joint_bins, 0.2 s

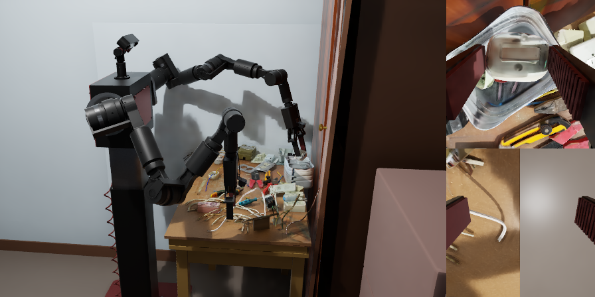R joints -70 61 126 -112 44 142 16, 443 -436 113, 1 0 -100, -1 -100 0, 86. L joints -31 100 -89 30 -18 64 -4, 719 78 165, 29 -14 -95, -47 -88 -1, 56. Camera 551 -1776 847, -10 93 -34, 99 10 0

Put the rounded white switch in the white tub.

128 128 128 128 128 128 128 255 133 129 128 124 129 127 127 46
